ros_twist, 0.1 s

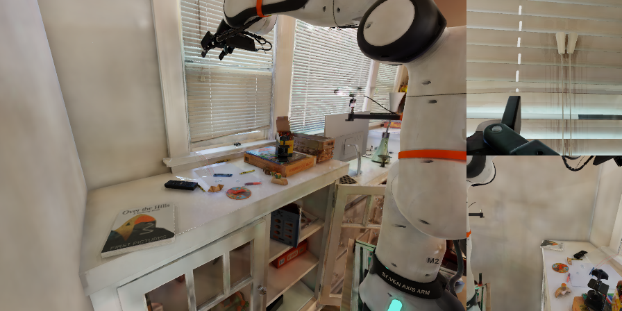R 720 -167 522, 81 -19 -56, 23 97 1, 87. Camera 127 530 344, 55 -79 -29, -82 -57 -2

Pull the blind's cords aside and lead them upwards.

finished: true
